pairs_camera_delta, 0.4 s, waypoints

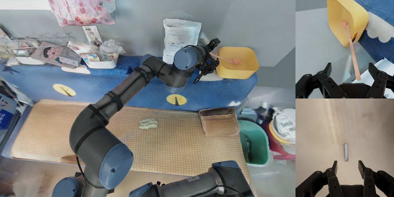R 73 747 1189, 4 48 87, -27 85 -46, 52. L 312 -243 752, 60 -33 73, -54 51 67, 88. Camera 1510, -5 -49 -87

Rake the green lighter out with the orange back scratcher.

R: position x=+0 y=+0 z=+0 rotation rx=-0.1 ry=+0.0 rz=+0.0 grip=-1 | L: position x=+4 y=-7 z=+15 rotation rx=-0.1 ry=-0.1 rz=+0.1 grip=-4
